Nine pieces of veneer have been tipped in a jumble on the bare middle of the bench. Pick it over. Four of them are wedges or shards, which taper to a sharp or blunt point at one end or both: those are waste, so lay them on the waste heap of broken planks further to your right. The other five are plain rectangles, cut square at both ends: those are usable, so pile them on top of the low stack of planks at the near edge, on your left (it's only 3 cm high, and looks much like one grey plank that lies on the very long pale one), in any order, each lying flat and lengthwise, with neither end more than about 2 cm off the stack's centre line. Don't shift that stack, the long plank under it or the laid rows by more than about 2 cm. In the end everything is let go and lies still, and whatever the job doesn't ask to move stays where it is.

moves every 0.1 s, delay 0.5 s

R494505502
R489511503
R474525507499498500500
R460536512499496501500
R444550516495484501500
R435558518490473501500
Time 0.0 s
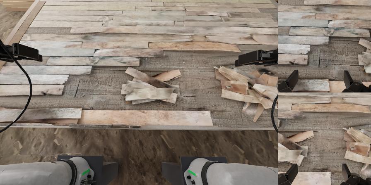C563 R595587318501588548600499500090e575542168 L414585320501587549600498501090e430543168

R434560519486463500500
R436558520484458499500
R441555522483455498500
R445551523483455496500
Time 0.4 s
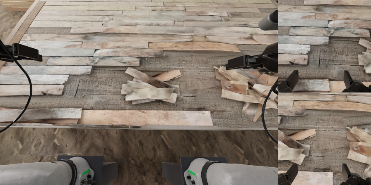C563 R587596319500589546600497505090e579540171 L414585320501587549600498501090e430543168

R448547524483454493500
R449547525484454491500
R448548525486454489500
R447550524487454488500
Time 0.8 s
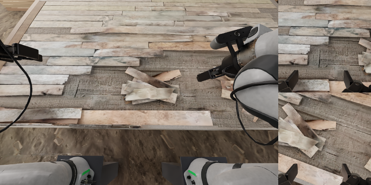C563 R568614321488595530590497543090e588529185 L414585320501587549600498501090e430543168

R445554524489454486500
R444558524490454484500
R449562523493460485500
R454564522495466487500
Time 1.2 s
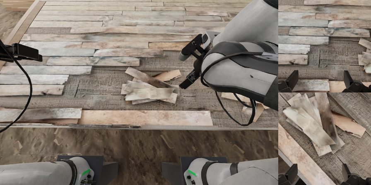C563 R553628325487599510560500580090e589518212 L414585320501587549600498501090e430543168

R469560519498478492500
R482554515499487495500
R494540511500493498500
R500527509501496499500
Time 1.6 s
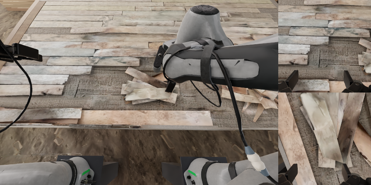C563 R536644329500600496520504598090e578516237 L414585320501587549600498501090e430543168

R501512507501497499500
R501502507502497499500
R501498507502498500500
R501497507
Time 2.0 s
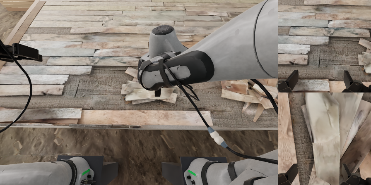C563 R528663332507600494504506600090e567520254 L414585320501587549600498501090e430543168

R501497506
R501497505
R502498504
R502498503
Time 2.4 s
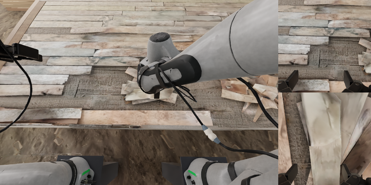C563 R528666332508599494503506600090e565521258 L414585320501587549600498501090e430543168

R502499502
R502499501
hold
hold
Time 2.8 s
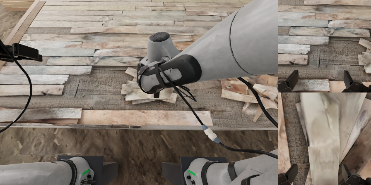C563 R528666333508600495502505600090e565521258 L414585320501587549600498501090e430543168

hold
hold
R502504499
R504509499501499500500
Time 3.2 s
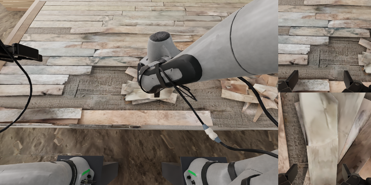C563 R528666334508600495501505600090e565521258 L414585320501587549600498501090e430543168

R507518500503499501500
R510527499504499501500
R512530498503500501500
R512530497
R509524498
R507518499
R505514499
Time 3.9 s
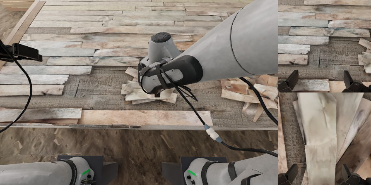C563 R529668335507600498500502600090e565522259 L414585320501587549600498501090e430543168

R504511499
R503510499
R503510499
R503509499
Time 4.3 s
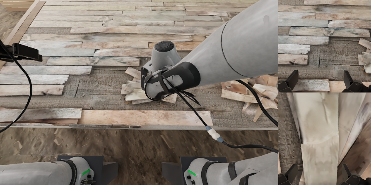C563 R532674334506600500500500600090e564523261 L414585320501587549600498501090e430543168

R503509499
R503509499
R503508499
R503508499
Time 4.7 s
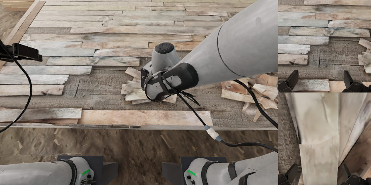C563 R532676334506600500500500600090e564524263 L414585320501587549600498501090e430543168

R503507499
R503507499
R503506499
R502504499
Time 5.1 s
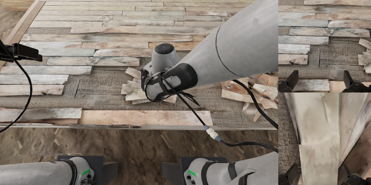C563 R532676334506600500500500600090e563524263 L414585320501587549600498501090e430543168

R501502499
R500500499500499500473
R499499500500499500473
R499499500500500500474
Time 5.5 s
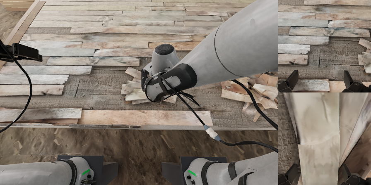C563 R532677334506600500501500600090e563525264 L414585320501587549600498501090e430543168

R499499499500500500490
R500499499500500500490
R500499499500500500490
hold
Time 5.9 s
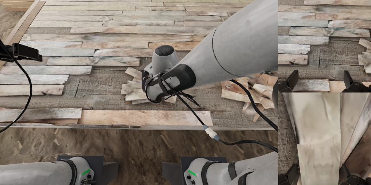C563 R533678334507600499500501600073e563525264 L414585320501587549600498501090e430543168

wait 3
R500493499
R500486499
R500474499
R500463499
R500461498
R500464497
R500474497
R500484495
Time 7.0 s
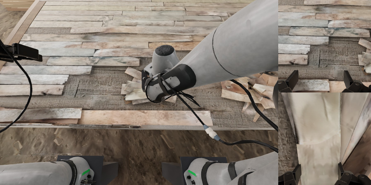C563 R533678334506600500500500600073e563524263 L414585320501587549600498501090e430543168

R500491495
R500494494
R500494495
R500493495
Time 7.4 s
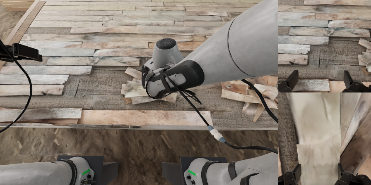C563 R533669335506600500500499600073e566522259 L414585320501587549600498501090e430543168

R499493496
R499493497
R499495498
R500498499
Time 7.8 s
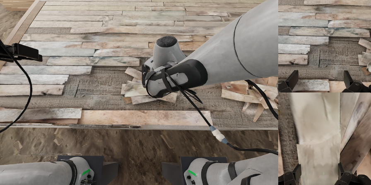C563 R533669335507600500500500600073e566521258 L414585320501587549600498501090e430543168

R500500499
hold
hold
hold
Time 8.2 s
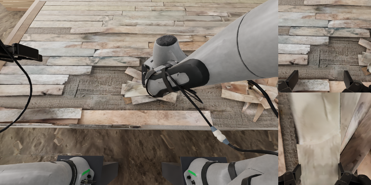C563 R533667334507600500500500600073e567521257 L414585320501587549600498501090e430543168

hold
hold
hold
hold
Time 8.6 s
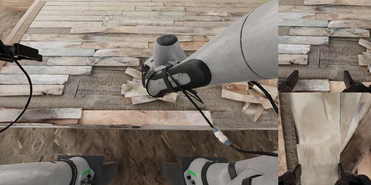C563 R533666334507600500500500600073e567520256 L414585320501587549600498501090e430543168

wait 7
R500493501
R500486501
R514473502
R529461501
R555463501
R576469500
R590481497500502500490
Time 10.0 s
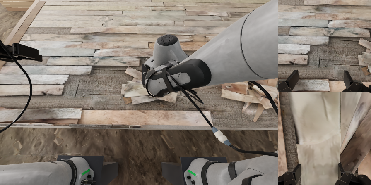C563 R533666334506600500500500600073e568520255 L414585320501587549600498501090e430543168

R596491494
R595495493500502499490
R592497495
R591497498502501498490
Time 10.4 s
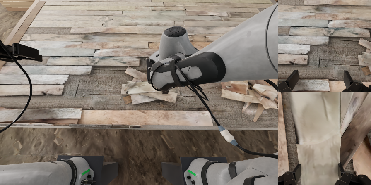C563 R543658337506600500500500600073e573518251 L414585320501587549600498501090e430543168

R591497499502501497490
R591496500502501497490
R591496500502501497490
R592497502502501497490
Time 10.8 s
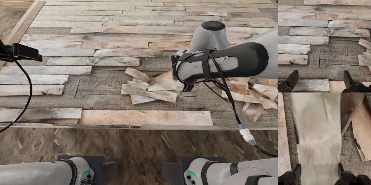C563 R572656336505600498503502600073e580516246 L414585320501587549600498501090e430543168

R593497505501501497490
R594499507500501496490
R595502509499502496490
R595505510499502497490
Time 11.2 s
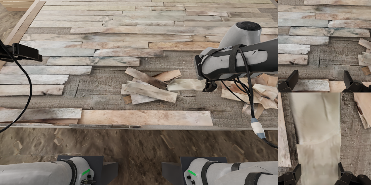C563 R599656336505600499505501600073e585516245 L414585320501587549600498501090e430543168

R595507511498502497490
R597508512498502497490
R597508511498502497490
R595512511497501498490
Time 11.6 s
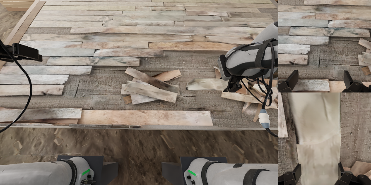C563 R626654336506600501507499600073e589517247 L414585320501587549600498501090e430543168

R593515509497500498490
R577528509496500498490
R562540509496500499490
R537548509496500499490
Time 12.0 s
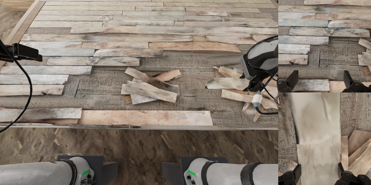C563 R653654337507600502509497600073e593520256 L414585320501587549600498501090e430543168

R521550510497500499490
R512540509
R507530508
R506517507
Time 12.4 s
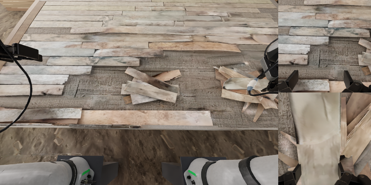C563 R677658337508600502510497599073e600527268 L414585320501587549600498501090e430543168

R507509506
R507505505
R507505505
R507506504
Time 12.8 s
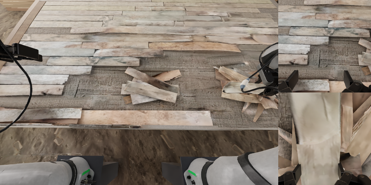C563 R681672338507600499510500599073e604534276 L414585320501587549600498501090e430543168

R506506505
R506506505
R506505505
R506504505
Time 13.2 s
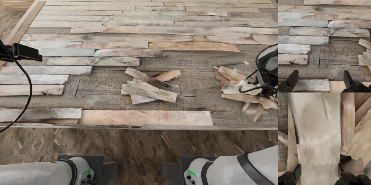C563 R681673339507600499510500599073e605536278 L414585320501587549600498501090e430543168

R506504504
R505504504500499499517
R504503502500499499517
R503502501500499500517
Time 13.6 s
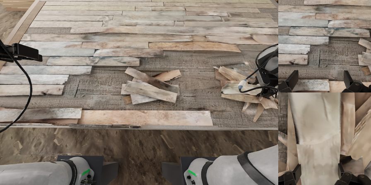C563 R681674339507600499510500599073e606536278 L414585320501587549600498501090e430543168

R501500500500500500508
hold
hold
R498499499
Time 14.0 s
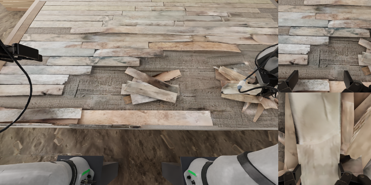C563 R683675340508600500510500600082e606537279 L414585320501587549600498501090e430543168

R498499499
R498499499
R498499499
R498499499
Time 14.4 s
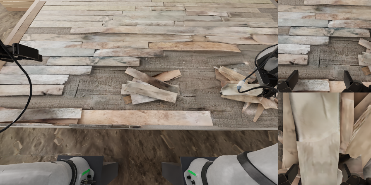C563 R683675340508600500509500600090e606537279 L414585320501587549600498501090e430543168

R498499499
R498499499
R498499499
R498499499
R498499499
R498499499
R498499499
R499499499
R499499499
R499499499
R499499499
R499499499
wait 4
R499491499 L507504501
R499483499 L513509503
R494462500 L530520506
R489444499 L547529510
R466437498 L567540514498510499500
R443438497 L578547516496520499500
R419454496 L583551517493531499500
R406470495 L586553519490539500500
R402481494 L584552519489544501500
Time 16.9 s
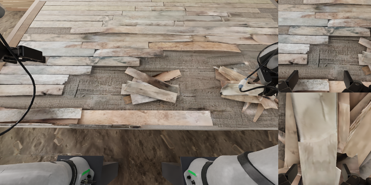C563 R682668341506600501510499600090e604533275 L418589320500587549600499501090e428542169

R404486494 L580551520488546502500
R412487495 L575548521488547504500
R419486497 L572545522488547506500
R434486497 L571543523490547507500
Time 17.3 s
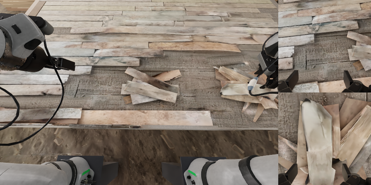C563 R662652342506600500510499599090e596524263 L440602323509589544597501477090e421536177

R447487498 L571542523491547508500
R465490499500500497500 L571544523493548509500
R478493500500500497500 L571545523494548510500
R491495501500500497500 L574548523495547511500
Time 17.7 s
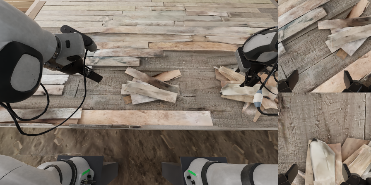C563 R632648342506600499510500600090e589518250 L462617326522594526576500435090e414523199

R499497501500500496500 L576550523496547511500
R504498501500500496500 L579552523497544511500
R505498502500500496500 L581554522498542510500
R504498502500500497500 L574556518498532508500
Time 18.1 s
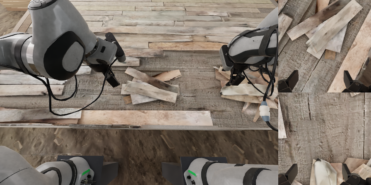C563 R616645341505600500510500600090e587516244 L481630330521597508536500407090e421516226

R504497503500500497500 L565558516498524506500
R503497503 L546555513499514503500
R502498503 L531550512500508501500
R502498502 L518538509500504500500
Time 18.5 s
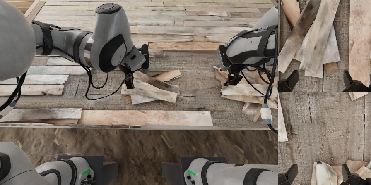C563 R615645341506600499510500600090e587516243 L502644335511599500490501400090e439518247

R502499502 L510527505
R503500502 L508513503
R502500501 L507504502
L507499501
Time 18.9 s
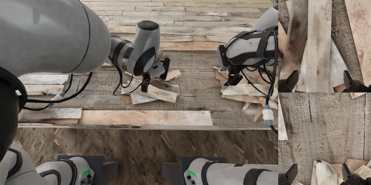C563 R616645341508600499510500600090e587516243 L518661338505600497471498404090e455526260

L507498501
L506498501
L505499500
L503500500
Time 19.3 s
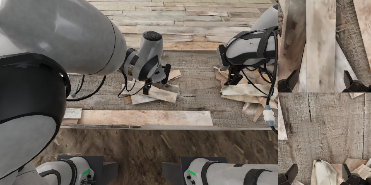C563 R616645341508600500510500600090e587516243 L519668339504600497470498405090e460530265

hold
hold
hold
hold
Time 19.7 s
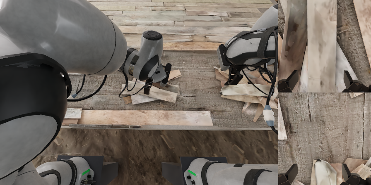C563 R616645341508600500510499600090e587516243 L520667339506600497470498405090e460530265

L499509501
L499517501
L498526501501501501500
L498532501
L498528501
L498522501
L498513501
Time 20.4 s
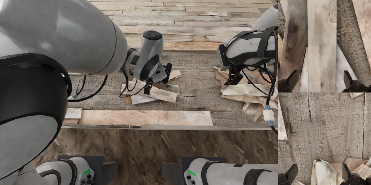C563 R616645341508600500510500600090e587516243 L521668339506600496470498405090e461531266

L499507502
L500503501
L501502501
hold
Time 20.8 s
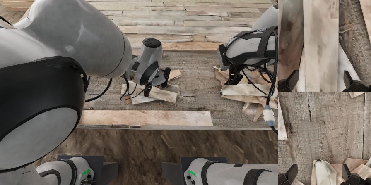C563 R616645341508600500510500600090e587516243 L520677339505600497469499405090e464533268

L501502501
L500502501
L500502501
hold
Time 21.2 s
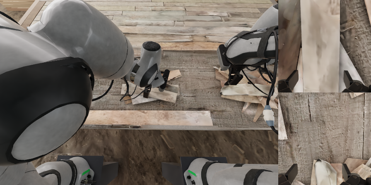C563 R616645341508600499510500600090e587516243 L520679339505600497469499405090e465535270

hold
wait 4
L500500499500501500468
L500500499500501500468
L500500500500500500469
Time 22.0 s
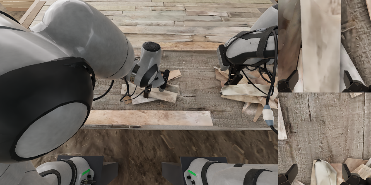C563 R616645341508600499510500600090e587516243 L520680339505600497469499405090e465535270

L499500500500500500487
L499500500500500500488
L499500500500500500488
hold
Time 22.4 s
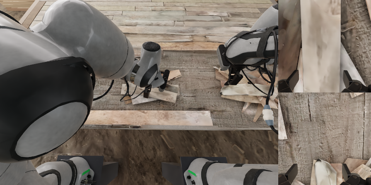C563 R616645341508600499510500600090e587516243 L520680339505600497468499405070e465535270

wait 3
L500494499
L500487499
L500475499
L500464499
L498462497
L496463495
L493472494
L492481494
L491488494
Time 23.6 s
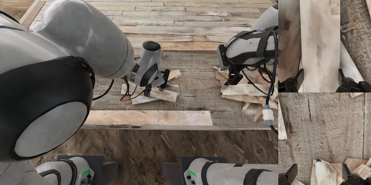C563 R616645341508600499510500600090e587516243 L521678340506600498468500405070e464534270

L491491493
L491492493
L491492493
L492491494
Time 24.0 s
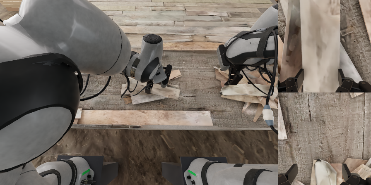C563 R616645341508600499510500600090e587516243 L522671341507600498468500405070e462532268

L493492496
L494494498
L496497499
L498500500
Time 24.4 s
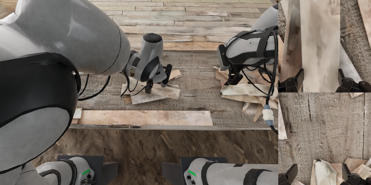C563 R616645341508600499510500600090e587516243 L522671340507600497468499405070e461531267

L500502501
L501503501
L502502501
L502502502
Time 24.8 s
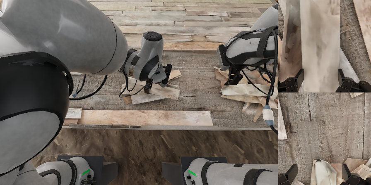C563 R616645341508600499510500600090e587516243 L520668339505600497468499405070e460530266

L502502502
L502502502
L502502502
L502502502
L502502502
L502502502
L502502502
L502502502
L502502502
L502502502
L502502502
L502501502
L501501502
hold
L500491500
L500483500
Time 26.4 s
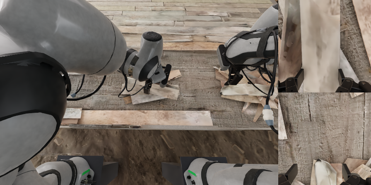C563 R616645341508600499510500600090e587516243 L520668339505600497468499405070e460530266

L486469496
L470457490
L442458480499499501490
L419464471498498501490
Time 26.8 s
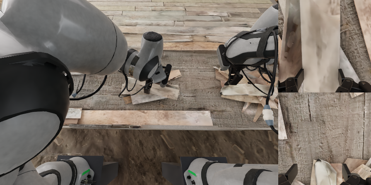C563 R616645341508600499510500600090e587516243 L520669339505600497468499405070e460530266

L402475463498497500490
L395483459498497500490
L396488458499496500490
L400490459500496500490
